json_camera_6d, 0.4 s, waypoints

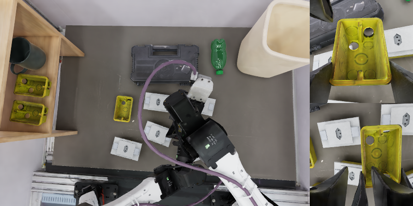R 90 19 623, 4 -42 91, 96 27 8, 34. L 113 76 684, 18 -93 32, 94 26 22, 75. Camera 861, -6 -11 -99
{"right": {"position": [0.090, 0.019, 0.623], "rotation": [0.273, -0.868, -0.415, 0.961, 0.266, 0.076], "gripper": 0.034}, "left": {"position": [0.113, 0.076, 0.684], "rotation": [0.285, -0.266, -0.921, 0.941, 0.261, 0.216], "gripper": 0.075}}

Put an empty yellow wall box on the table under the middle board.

{"right": {"position": [0.093, 0.013, 0.623], "rotation": [0.299, -0.853, -0.428, 0.952, 0.296, 0.076], "gripper": 0.034}, "left": {"position": [-0.040, 0.105, 0.697], "rotation": [0.024, -0.500, -0.866, 0.959, -0.233, 0.161], "gripper": 0.034}}
